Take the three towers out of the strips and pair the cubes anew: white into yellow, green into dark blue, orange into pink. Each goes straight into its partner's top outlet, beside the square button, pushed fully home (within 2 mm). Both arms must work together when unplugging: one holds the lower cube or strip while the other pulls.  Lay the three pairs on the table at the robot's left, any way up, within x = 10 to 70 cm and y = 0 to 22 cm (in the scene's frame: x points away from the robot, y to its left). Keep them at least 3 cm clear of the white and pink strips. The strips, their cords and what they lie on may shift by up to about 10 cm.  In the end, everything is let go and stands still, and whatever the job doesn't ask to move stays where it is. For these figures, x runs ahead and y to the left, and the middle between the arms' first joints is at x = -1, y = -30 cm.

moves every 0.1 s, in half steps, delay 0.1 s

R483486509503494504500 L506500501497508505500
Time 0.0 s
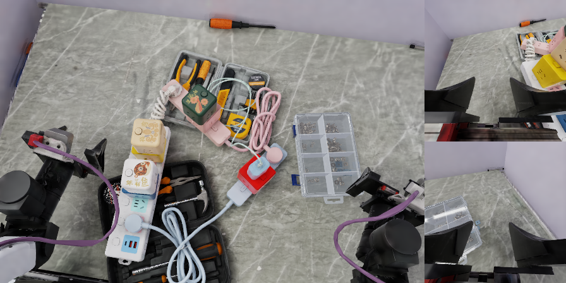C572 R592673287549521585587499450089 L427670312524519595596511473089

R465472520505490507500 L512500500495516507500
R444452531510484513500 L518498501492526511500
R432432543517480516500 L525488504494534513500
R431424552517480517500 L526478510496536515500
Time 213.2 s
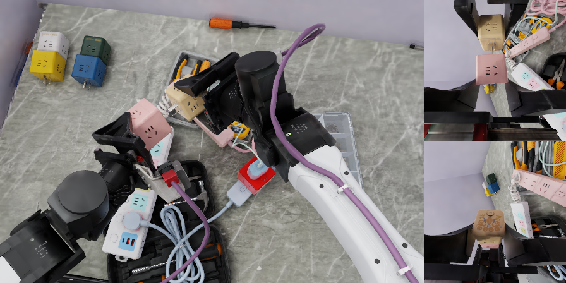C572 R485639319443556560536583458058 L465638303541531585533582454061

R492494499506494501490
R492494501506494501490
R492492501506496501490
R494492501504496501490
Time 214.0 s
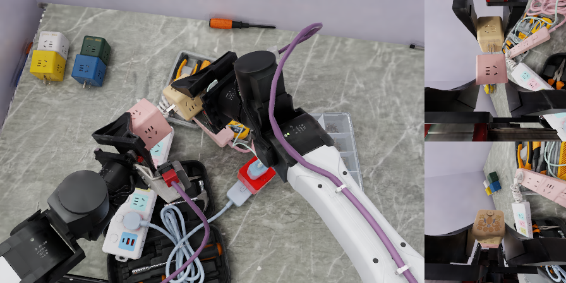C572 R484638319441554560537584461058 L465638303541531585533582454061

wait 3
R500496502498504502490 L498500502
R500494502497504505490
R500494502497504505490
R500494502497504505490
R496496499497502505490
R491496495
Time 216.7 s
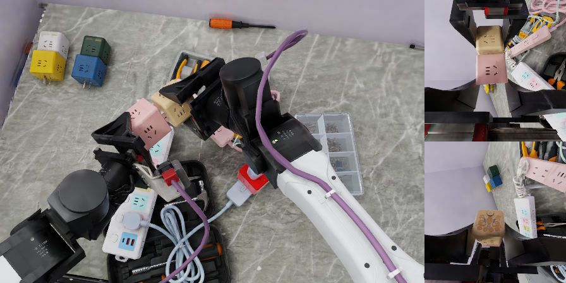C572 R478638316438554558536584460058 L464638303541532586533582454061

R499498496
R487498482500492500490 L508494499501504496490
R474496468498486500490 L514490500503506495490
R464496455498482500490 L520484499505508493490
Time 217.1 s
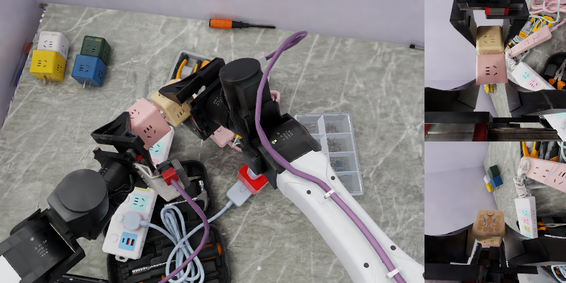C572 R478638316438553558536585460058 L464638303541532586533582454061

R452496443498478500490 L524480500507510491490
R442494430498472500490 L530476499506512489490
R432494418496468501490 L535472500508514489490
R436494419496468503490 L544472507508514489490
R439492421494466503490 L553470516508514487490
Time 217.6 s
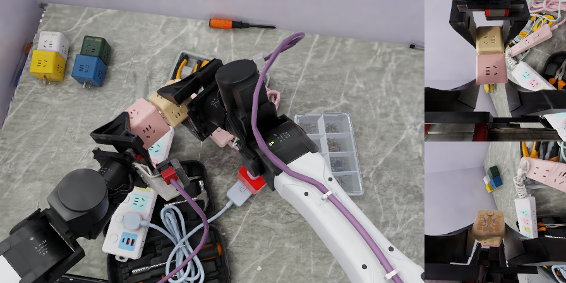C572 R477638316440553559536584461058 L464639303540532586533582454061

R440492421494466503490 L562468522510514486490
R443486424495466505490 L569460527510516484490
R451482435497468507490 L551462514510514486490
R456482442497468507490 L535464500510512486490
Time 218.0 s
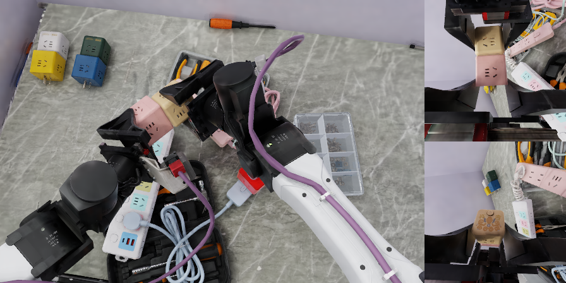C572 R479640317444555562538584460058 L465641306538534586532582453061

R457480446497468509490 L521466491510512486490
R457480446497468509490 L520466489510512486490
R462480453497470507490 L514470486508510489490
R469484460497474505490 L512474486508510489490
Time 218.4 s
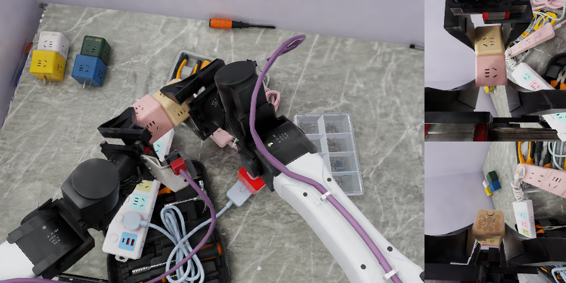C572 R479639317443554562537584460058 L465641306538534586532582453060

R476486465497478505490 L510480484507508491490
R481488471498480502490 L508482485507508491490
R488490476498482500490 L506486485505508491490
R493492481498486500490 L503490483505506493490
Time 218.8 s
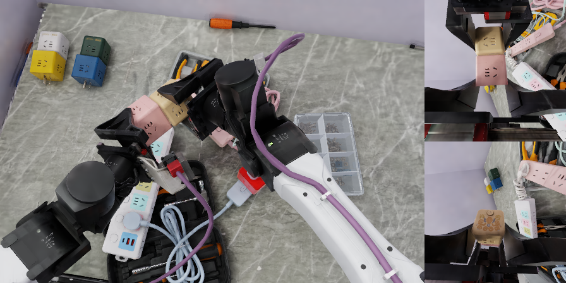C572 R477638317440553560536585462058 L464639305538534586532582453060

R498494486498488498490 L499494484505506493490
R500494490500490498490 L500494486503506495490
R500494490499490496490 L502496488503504495490
R503496491499492496490 L503498491
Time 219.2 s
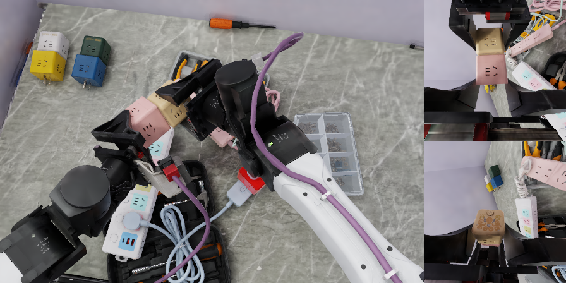C572 R477638316438552559536585462058 L464639304539533586533582454060

R503496493499492496490 L503498493
R503496493499492496490 L503498493
R503496493499492496490 L503498491
R503496493499494496490 L503500493
R503496493499494496490 L503500495
R504500497 L504502497
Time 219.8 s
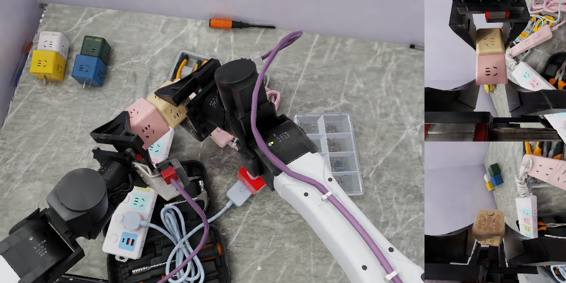C572 R476637315438553558537585462058 L464638303540531586533582454060

R504500497 L504502499
hold
hold
hold
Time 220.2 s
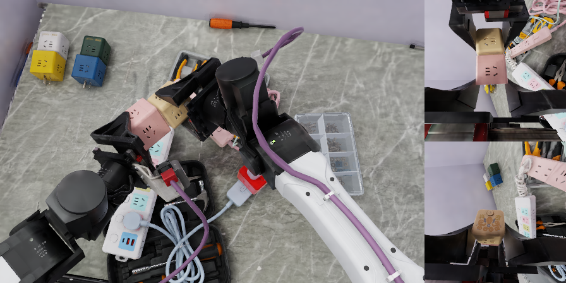C572 R477637315438554557539584463058 L464638303541531586533583455060

hold
hold
R500502500500500500521
R500500500500500500521
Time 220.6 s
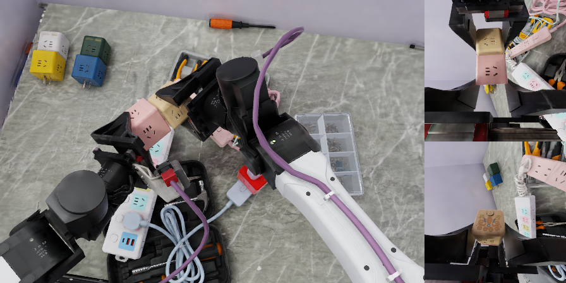C572 R477637315437554557539584463058 L464638303541531586533582454060

R500500502500500500519
R503502508 L492502503
R506502509502508500500 L487502506500494502490
R506502509502508500500 L487502506500494502490
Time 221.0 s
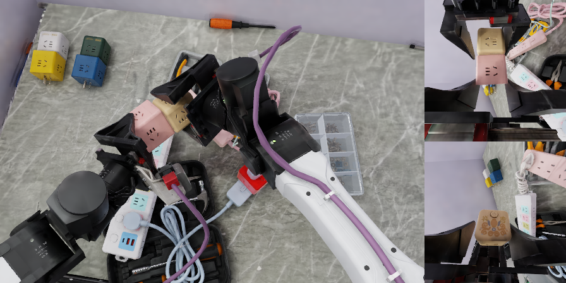C572 R476637314435553554540584464078 L466638302544531584532582453060

R506502509500506500500 L489502506500494502490
R519490495500506500500 L492502503
R533478478 L492500503
R552464459 L494500503
R566452443 L496498501
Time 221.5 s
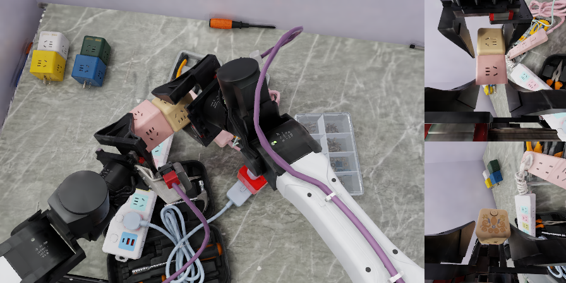C572 R477636313436554555540584464078 L466638302543531585533582453060

R568452446
R577460451 L487500496499498496490
R579480449 L476502490497496494490
R582498442491498495500 L467502485497494492490
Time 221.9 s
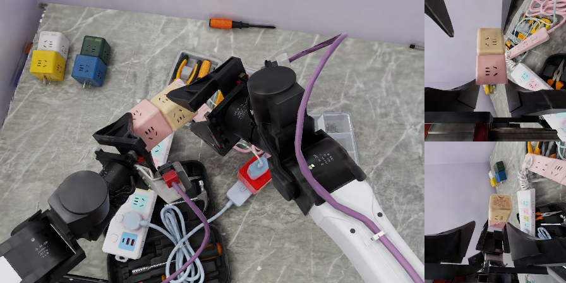C572 R486625306436550559537587467078 L465639302542531585533582454060

R563508451491498495500 L471496486496496490490
R563502449491496495500 L459504499492492485490
R562498447493494497500 L447520513487488480490
R574500441491494495500 L436536518482484477490
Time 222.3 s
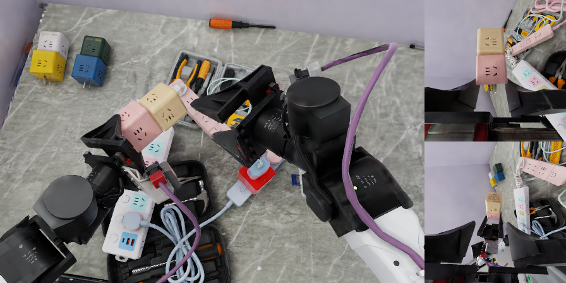C572 R496621300437550560536587466078 L459638302539530587538581455060

R576498441491496495500 L438542516482486475490
R570494442491496497500 L449536512483490470490
R543508454491494497500 L457526511485492468490
R523524468489494498500 L460520513489492467490
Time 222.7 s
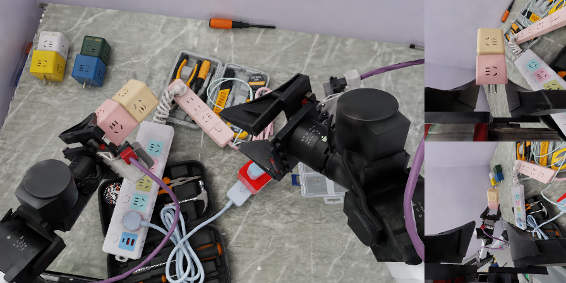C572 R506616295438549561536587467078 L448645306531534589549574454060

R507536481487494496500 L460518513488492465490
R504540487487494496500 L456522513488490465490
R504536489487496496500 L460522513489490467490
R505534491489496498500 L467522511491492469490
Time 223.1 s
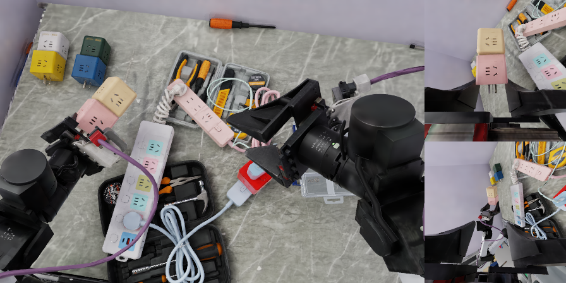C572 R508614292437549560537587467078 L438650308526537589562564455060

R505530493491498497500 L465528510489492467490
R504524497494498499500 L459536511488490463490
R502510500 L459532509488490465490
L467528507491492469490
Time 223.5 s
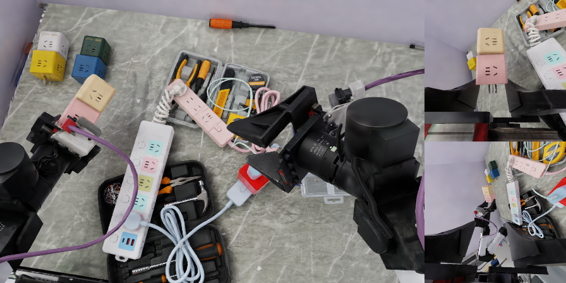C572 R509618291437553557538585463078 L426655310520540589576551460060

L470526505491492467490
L462530504490490463490
L460532502490490465490
L465532500491490467490
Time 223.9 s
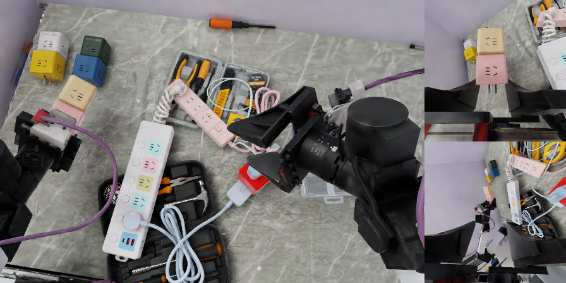C572 R509618290436553556538585464078 L417661311516543589586539466060

L473530496491492467490
L471530497492492465490
L465532494492490463490
L462538490490488463490
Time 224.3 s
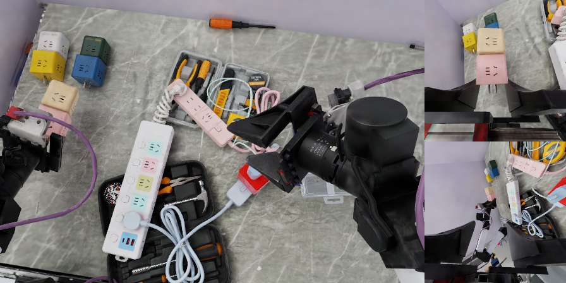C572 R509619291436553556538585463078 L408667311512547588593526474060

L472536488492490465490
L480534489493494467490
L489548492495496468490
L491562493497496472490
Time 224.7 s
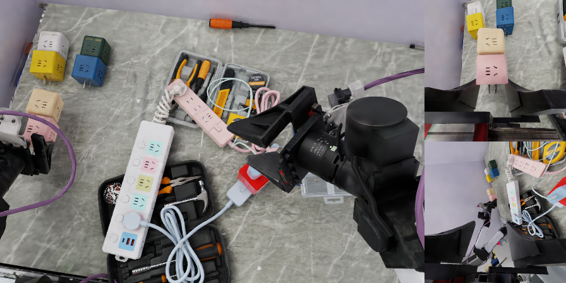C572 R509619291436553556538585463078 L399673309508550586598512483060

L503568495498500478490
L512562498501504484490
L515536508508508489490
L514518514513510492490
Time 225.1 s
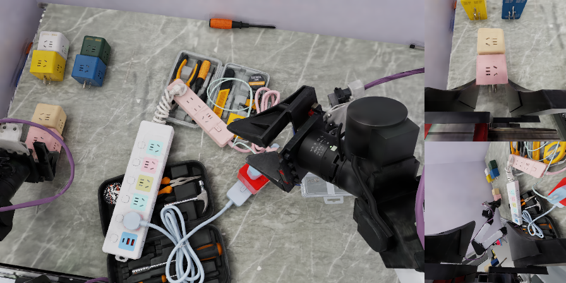C572 R509619291436553556538585464078 L398686306509555583599503488060

L512504510511508494490
L514504502505508493490
L516502497503508491516
L516502497501508492516
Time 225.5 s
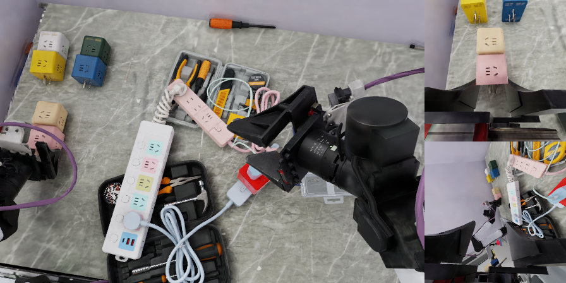C572 R509618291436553556538585464078 L397687309509551586599504487061

L515504495501508492515
L518514487494506491500
L516518485492504489500
L516520485490504491500
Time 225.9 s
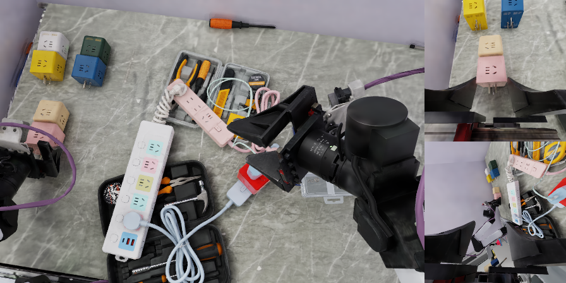C572 R509618291436553556538585464078 L398685310511547588599505485076

L512520484491502493500
L505498471491500495500
L500474460493500497500
L494448452
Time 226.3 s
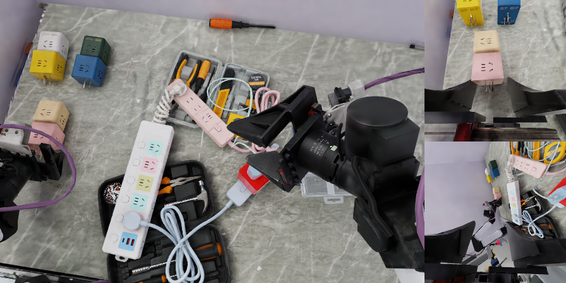C572 R509618291436553556538585464078 L399687309513549586599502484076

L495432456
L499448458
L504472463492504499500
L503480469492504499500
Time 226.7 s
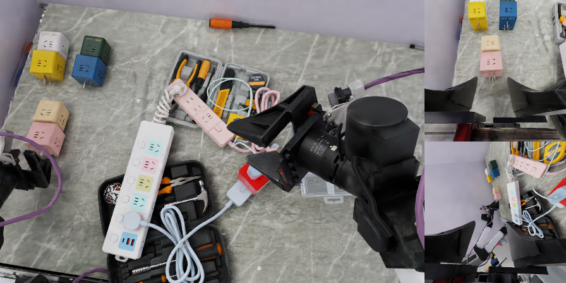C572 R509618291436553556538585464078 L397677302512547588599501486076

L500476478494504501500
L496466487499504504500
L493460495503504508500
L492458499503504508500
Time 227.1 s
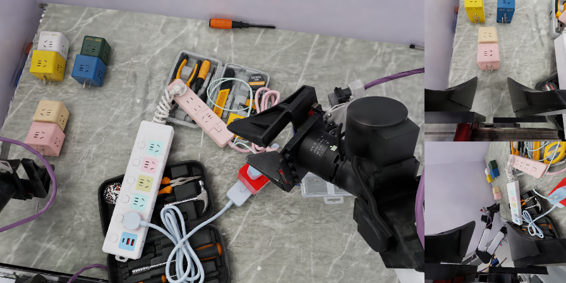C572 R509618291436553556538585464078 L398677296514551585599497486076

L490458500505504507500
L490458500505504507500
L490458502506504509500
L493462505506504509500
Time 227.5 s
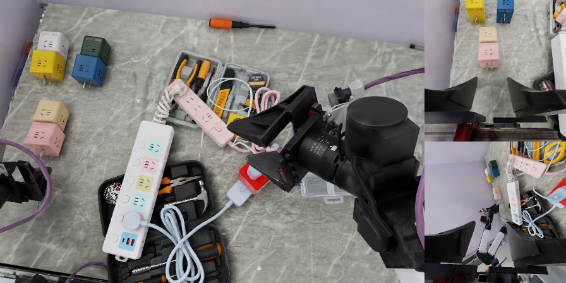C572 R509618291436553556538585464078 L398674294514551585599496486076

L493466507506504509500
L491470510506504509500
L490470512508502509500
L488468514508502509500
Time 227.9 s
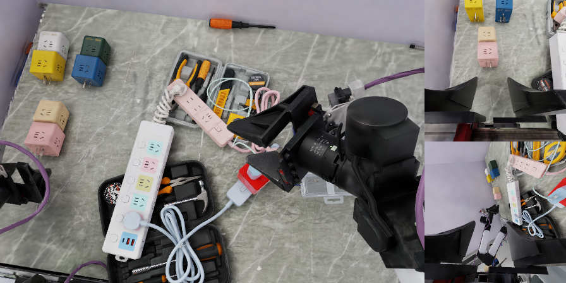C572 R509618291436553556538585464078 L399674294515552584599496485076

L488468514508502511500
L490470514508502509500
L493480507505502507500
L498494502
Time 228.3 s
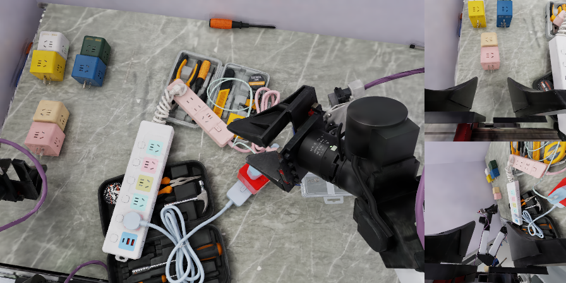C572 R509618291436553556538585464078 L397670295514550586599500485076

hold
hold
hold
hold
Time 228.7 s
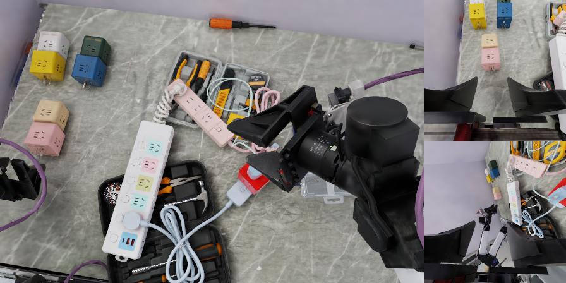C572 R509618291436553556538585464078 L397670295514550586599501484076

hold
hold
hold
hold
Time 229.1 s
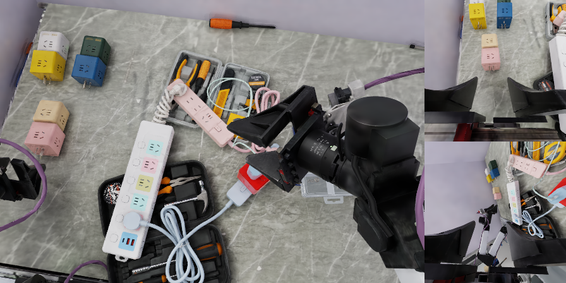C572 R509618291436553556538585464078 L397670295514550586599501484076

hold
hold
hold
hold
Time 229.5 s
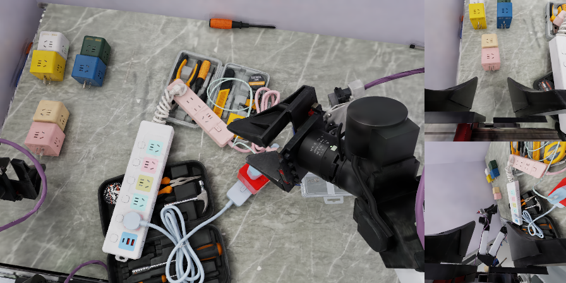C572 R509618291436553556538585464078 L397670295514550586599501484076

hold
hold
hold
hold
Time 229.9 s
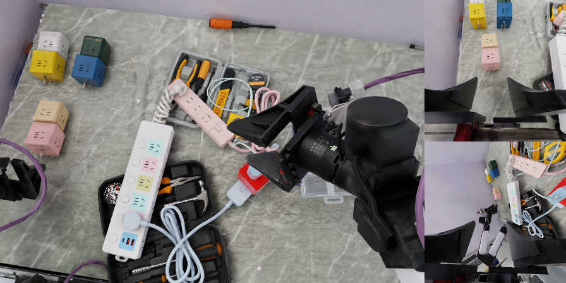C572 R509618291436553556538585464078 L397670295514550586599501484076

done
